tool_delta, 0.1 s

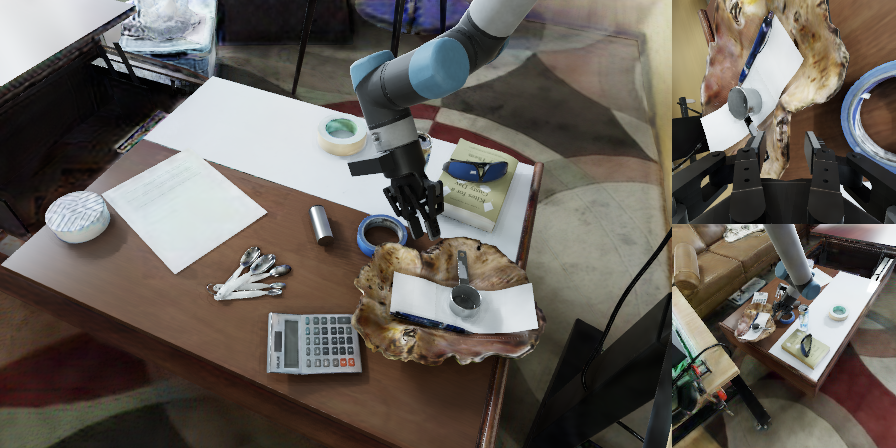R 173 608 508, 36 75 -55, -48 66 58, 35. Camera 691, 2 76 65, 100 -3 0

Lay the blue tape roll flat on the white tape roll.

R505502480473493479501
